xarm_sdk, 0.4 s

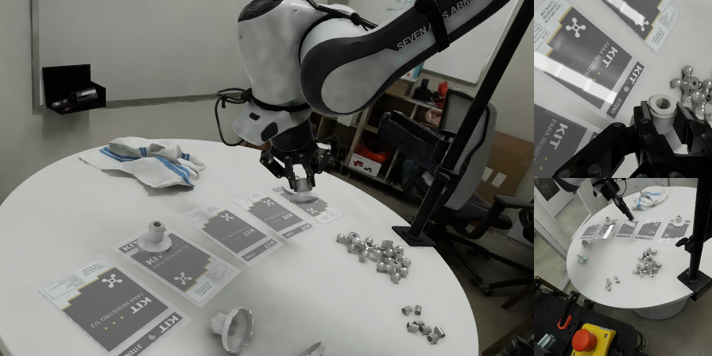R 622 -143 122, -19 -52 -83, -82 -39 43, 26. Camera 380 460 403, 43 -81 -41, -80 -55 25
arm.set_servo_cartesian([622.1, -143.2, 122.0, 153.0, -20.5, -54.6])
arm.set_gripper_position(250)

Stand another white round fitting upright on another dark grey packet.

arm.set_servo_cartesian([704.2, -176.3, 106.3, 167.4, -52.9, -69.2])
arm.set_gripper_position(2)
